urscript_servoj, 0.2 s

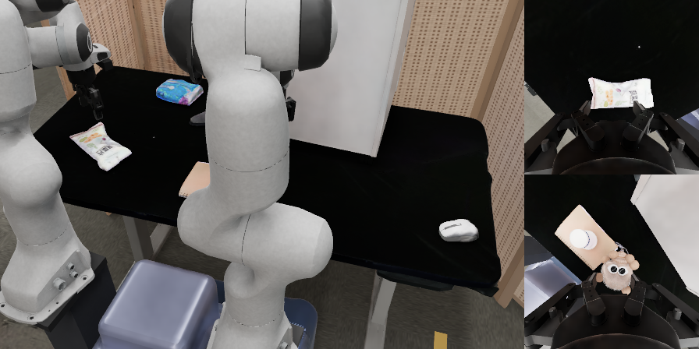R joints 4 -4 15 -142 1 138 -82, 447 -105 188, 1 0 -100, 81 -59 1, 63. L joints -24 11 48 -138 -14 145 17, 447 466 123, 0 0 -100, -44 -90 0, 85. Camera -483 -463 936, 69 28 -66, 38 -93 0
servoj([0.0649, -0.0780, 0.2551, -2.4748, 0.0242, 2.4102, -1.4256]) # right
rq_move(67) # right
servoj([-0.4134, 0.1981, 0.8444, -2.4125, -0.2522, 2.5349, 0.3025]) # left
rq_move(0) # left

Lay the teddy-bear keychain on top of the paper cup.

servoj([0.1105, -0.1438, 0.2970, -2.5000, 0.0650, 2.3628, -1.3638]) # right
rq_move(75) # right
